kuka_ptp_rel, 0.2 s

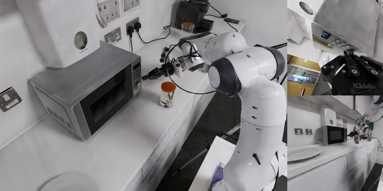R joints -28 23 -15 -109 82 89 108, 607 -191 128, 57 80 -19, 31 -43 -85, 4. Camera 149 442 769, 42 -57 -70, -81 -58 -1

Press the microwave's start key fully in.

PTP_REL {A1 -0.65, A2 -1.87, A3 -0.60, A4 -1.17, A5 -0.89, A6 -0.94, A7 0.39}
GRIP(43.6)
